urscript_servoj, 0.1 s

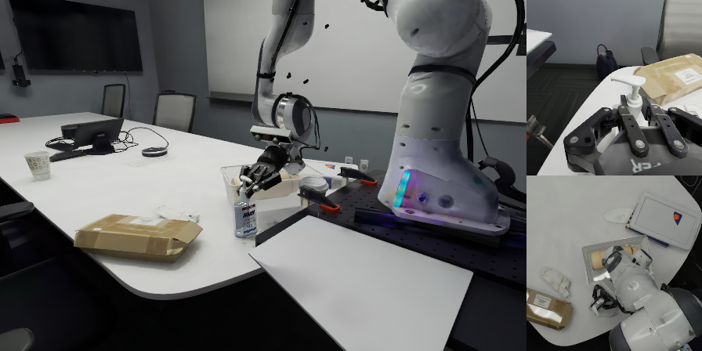R joints -3 42 -11 -130 74 106 4, 385 108 131, -6 91 -41, 100 7 0, 26. Camera -113 623 431, 61 -72 -33, -76 -64 0
servoj([-0.0536, 0.7393, -0.1959, -2.2768, 1.2861, 1.8511, 0.0705])
rq_move(180)

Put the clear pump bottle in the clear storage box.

servoj([-0.0306, 0.6158, -0.2175, -2.3517, 1.2678, 1.8838, 0.1296])
rq_move(254)
